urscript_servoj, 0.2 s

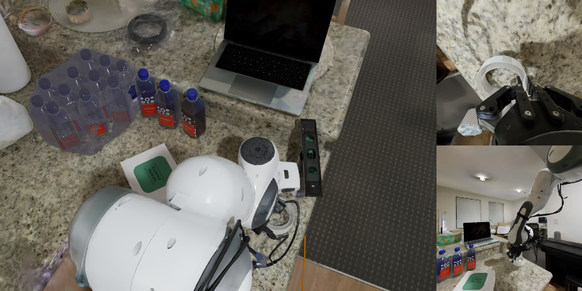R joints -8 8 -4 -144 -7 163 22, 502 -106 24, 17 -9 -98, 44 90 -1, 13. Camera -10 -130 1034, 54 16 -83, 29 -96 0
servoj([-0.1326, 0.1406, -0.0698, -2.5191, -0.1206, 2.8472, 0.3832])
rq_move(216)

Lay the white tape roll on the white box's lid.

servoj([-0.1293, 0.1664, -0.0732, -2.5145, -0.1337, 2.8874, 0.4060])
rq_move(254)
